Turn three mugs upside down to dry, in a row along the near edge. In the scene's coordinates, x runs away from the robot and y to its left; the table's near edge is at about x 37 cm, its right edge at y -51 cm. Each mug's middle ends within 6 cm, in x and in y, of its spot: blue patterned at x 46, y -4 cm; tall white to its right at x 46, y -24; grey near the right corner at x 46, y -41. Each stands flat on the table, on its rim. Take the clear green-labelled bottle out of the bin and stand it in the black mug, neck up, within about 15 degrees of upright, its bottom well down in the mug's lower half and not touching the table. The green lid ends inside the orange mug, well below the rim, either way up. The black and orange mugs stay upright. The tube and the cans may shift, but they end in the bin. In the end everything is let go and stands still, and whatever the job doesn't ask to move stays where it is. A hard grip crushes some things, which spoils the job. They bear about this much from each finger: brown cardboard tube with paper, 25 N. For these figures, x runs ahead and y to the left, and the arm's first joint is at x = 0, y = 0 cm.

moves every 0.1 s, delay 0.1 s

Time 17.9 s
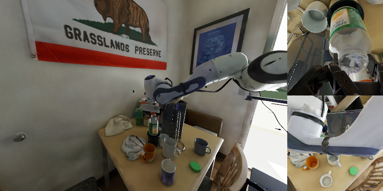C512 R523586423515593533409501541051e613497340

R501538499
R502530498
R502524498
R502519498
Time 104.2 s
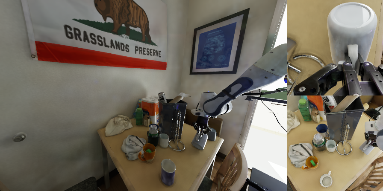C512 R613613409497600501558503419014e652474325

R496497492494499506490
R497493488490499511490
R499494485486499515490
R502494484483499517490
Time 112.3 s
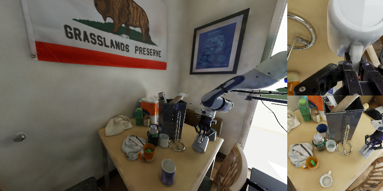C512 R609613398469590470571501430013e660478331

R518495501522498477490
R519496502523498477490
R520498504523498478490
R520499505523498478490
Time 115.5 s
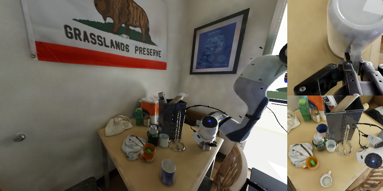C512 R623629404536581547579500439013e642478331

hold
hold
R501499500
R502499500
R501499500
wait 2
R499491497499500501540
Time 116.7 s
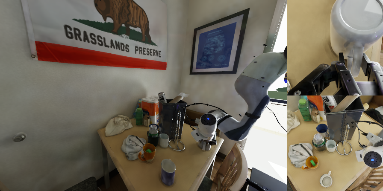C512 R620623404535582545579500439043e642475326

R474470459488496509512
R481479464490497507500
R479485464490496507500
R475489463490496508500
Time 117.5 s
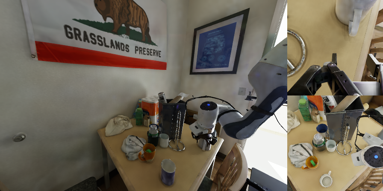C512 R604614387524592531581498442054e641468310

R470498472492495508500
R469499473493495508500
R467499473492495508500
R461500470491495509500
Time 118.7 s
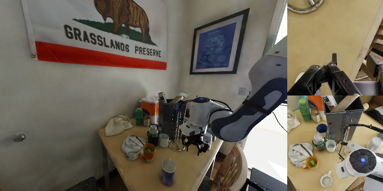C512 R575612367507599513586500449054e636468305

R446505490487495507500
R444505492487495507500
R445506494487496507500
R458507497489497506500
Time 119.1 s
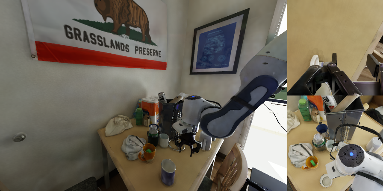C512 R561611364502600505588500453054e634470310

R463507500490497505500
R467507502490497504500
R469506502491497504500
R471506502492498504500
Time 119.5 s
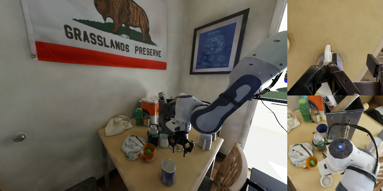C512 R553611365499600498589500455054e632472317

R474506501492498504500
R478506501493498504500
R481505501494498503500
R482505501494498503500
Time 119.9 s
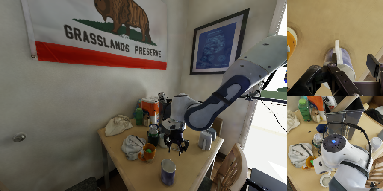C512 R548611365498600495590500456054e631474321

R483505500494498503500
R483505500494498503500
R486505500495499503500
R489505500496499502500
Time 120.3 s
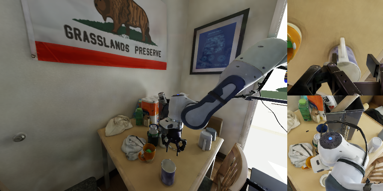C512 R545611366497600493590500456054e630476323

R492505499496499502500
R494505499496499502500
R495505499497499502500
R495504499497499502500
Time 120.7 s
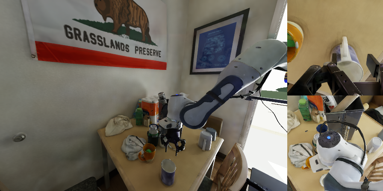C512 R544612365496600492590500457054e629477324

R496504500497499502500
R497503501
R499503502
R500502502
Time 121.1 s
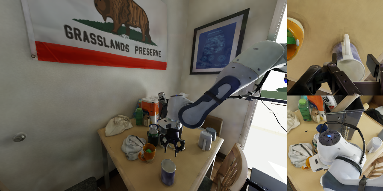C512 R543612365495599489590500457054e629477325

hold
hold
hold
hold
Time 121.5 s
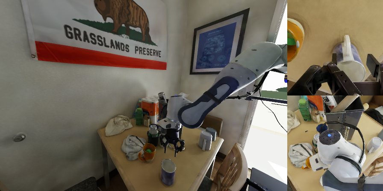C512 R542613365495599488591500458054e629478326

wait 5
R500512499501499500500
R499523497501497500500
R499528497501497500500
R498533496501497500500
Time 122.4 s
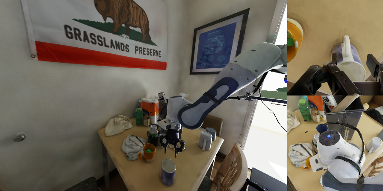C512 R543616365495599488591499459054e628479327

R497532497
R497529498501498501500
R496524499
R496520500
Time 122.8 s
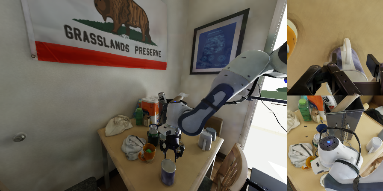C512 R543622364496599488592499461054e626482330

R496517500
R496515500
R496515500
R495515500
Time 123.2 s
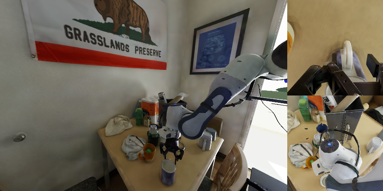C512 R543626363496599488593499462054e624484333

R495514500
R495512501
R495509501
R495507502
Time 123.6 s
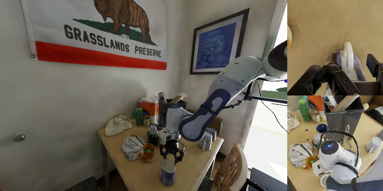C512 R543628363496599488593499462054e623485333

R495505502
R496505502
R496505502
R497505501
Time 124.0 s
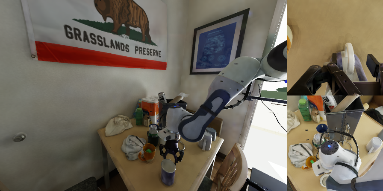C512 R542629363496599489592500462054e623485334

R497504500
R498502500
hold
hold
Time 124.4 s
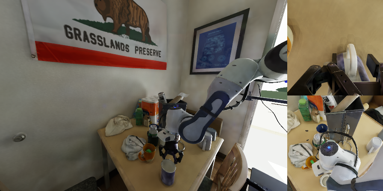C512 R542630363495599489592500461054e623486335

hold
hold
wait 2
R501499499500500500460
R501499499500500500460
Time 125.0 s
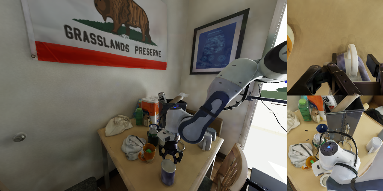C512 R541630364495599489592500461053e623486335

R501499499500500500460
R501499499500500500460
R501499499500500500469
R501499499500500500479
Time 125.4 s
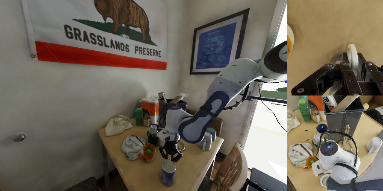C512 R541630364495599489592500461016e623486335

R501499499500500500489
R501499499500500500491
R501499499500500500491
R501499499500500500491
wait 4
R502491499504501498491
R502482498507503496491
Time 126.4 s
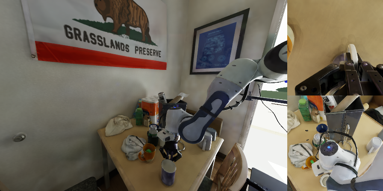C512 R542630363495599489592500461009e623485334

R503474498513505494491
R505468499519506491491
R508466499523508489491
R510465498525509487491
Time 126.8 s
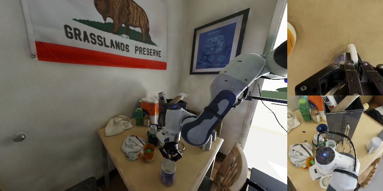C512 R541626362499600500590500457009e621482328

R513466497525509486491
R514467498526510485491
R514469499525510485491
R514472499525510485491
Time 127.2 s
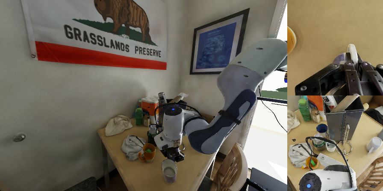C512 R543619358513596523587500450009e618477317

R512474500525510485491
R510476500525510484491
R507479500525510484491
R504483499524510483491
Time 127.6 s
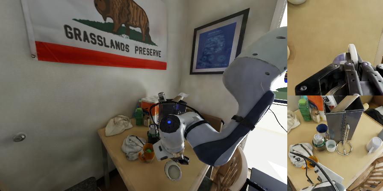C512 R548613355530586542582499443009e615476310

R502490499524510482491
R500496498523511482491
R499502498523511481491
R498506498522511480491
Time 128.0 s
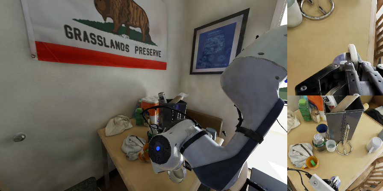C512 R552609350549566557576500434009e605482307

R496510498522510479491
R495512498522510478491
R493515498521510478491
R492515498520510479491
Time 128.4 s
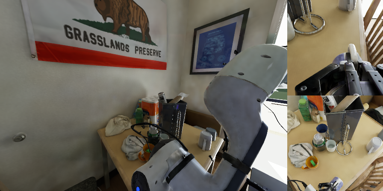C512 R553611347565544563570499428009e592494305

R492512500516508483491
R492510501514508486491
R493507501512507488491
R494504501511507489491
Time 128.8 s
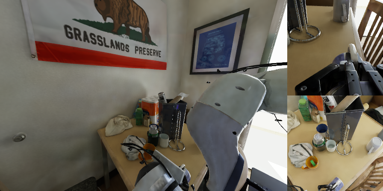C512 R552616346572527563566500425009e581508304

R495501500509506490491
R496502499507505492491
R497503499506504493491
R498503499506504493491
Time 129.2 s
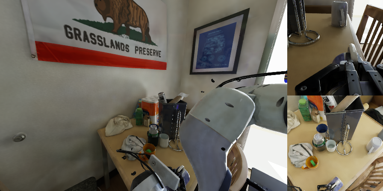C512 R551618346575520563564500423009e577515302

R499503499505504494491
R500502499504503495491
R500502500503503496491
R501502500502503496491
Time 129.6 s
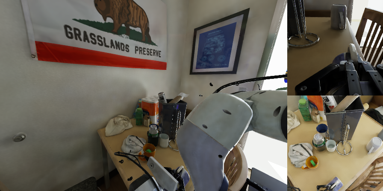C512 R551618346576517563563501423009e576518302

R501502500502503497491
R501502500502503497491
R501502500501503497491
R501502499501502498491
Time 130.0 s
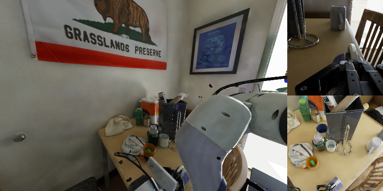C512 R551619346577515562562501422009e575520301

hold
hold
hold
hold
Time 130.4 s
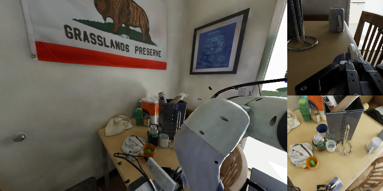C512 R551619346578513561561501421009e574522301

hold
hold
R501501499499500500514
R501501499499500500512
R501501499499500500512
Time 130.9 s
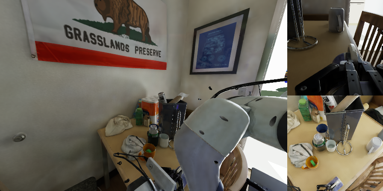C512 R551619346579513560561500421013e574522301

hold
R499499501
R498498502
R498498502
R498499502
R499499502
R499499502
R499499502
R499499502495499507500
R499498502490499514500
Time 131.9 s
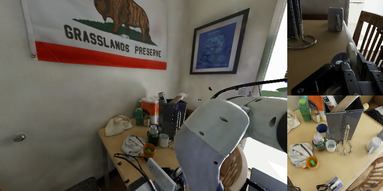C512 R551619346579514560561500421021e575521301

R502497501485499519500
R505497500482500522500
R509497498481501523500
R512498496481501523500
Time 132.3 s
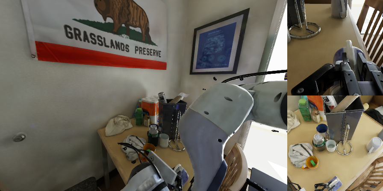C512 R548620347574534558562501421021e580511305

R514498495481501523500
R515498494481500522500
R515498494481500522500
R515498494482500522500
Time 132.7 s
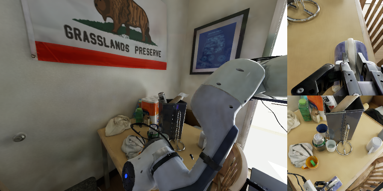C512 R547620347563560549561501421021e591496310

R514498494482500522500
R514498493482500522500
R513498493482500522500
R513497493482500522500
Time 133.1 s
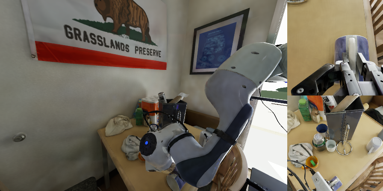C512 R547621347544583535561501421021e605484313

R512497493482500522500
R512496493482500521500
R511496493482500521500
R510496493483500521500
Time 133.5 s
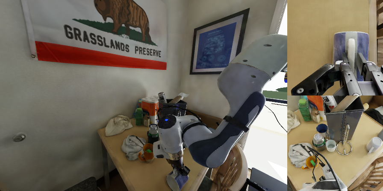C512 R548621347523596518561500421021e616477313

R509496494483500522500
R509497494484499522500
R509497495484499522500
R509497495484499521500
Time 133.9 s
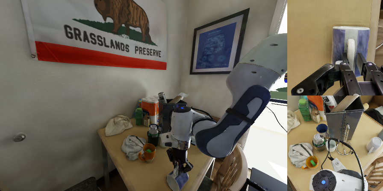C512 R548620346503600501561499420021e624474314

R508497496484499521500
R507498497485499521500
R505498497485499522500
R503499497485499522500
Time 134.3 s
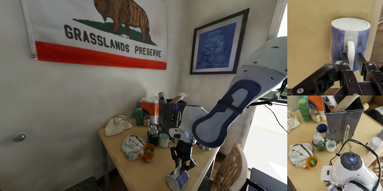C512 R549619346481597484560499420021e630473317

R500501496484499522500
R496503495482499523500
R493503494481499524500
R490502492479499525500
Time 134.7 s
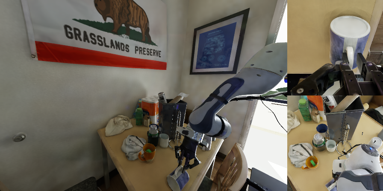C512 R552620347460587471560501420021e640476326

R488500492478499527500
R484497493477499528500
R484497492482499522500
R485497491487500516500
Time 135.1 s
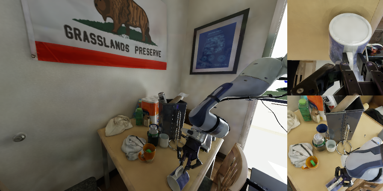C512 R553621347446574459561501421021e650482338

R486497490491500510500
R489497488494499506500
R491497488496498503500
R493497489497498503500
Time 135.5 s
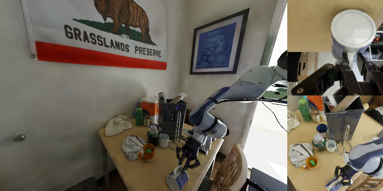C512 R551621347439565455560501420021e656489345

R494497491497498502500
R496498494
R498498498
R499499502
